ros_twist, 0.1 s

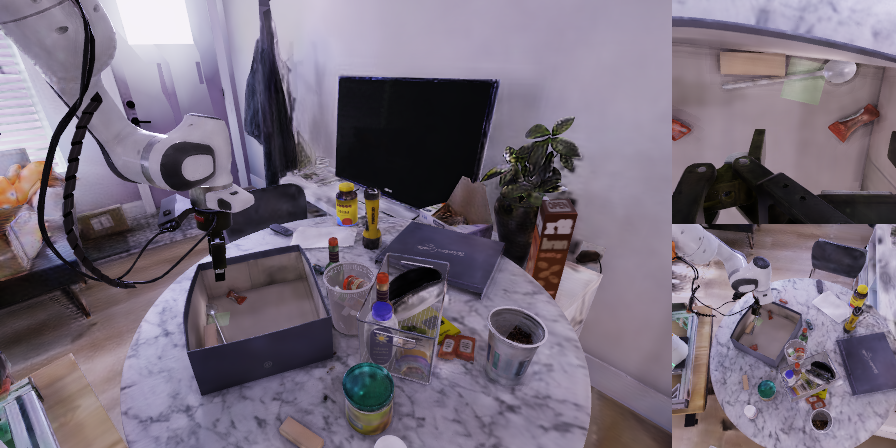R 435 203 140, -12 5 -99, 46 89 -1, 88. Camera 140 -434 571, 67 59 -45, 65 -76 -4

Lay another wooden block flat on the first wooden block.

twist: {linear: {x: -0.091, y: -0.077, z: -0.073}, angular: {x: 0.03, y: 0.07, z: 0.03}}
gripper: {position: 0.088}
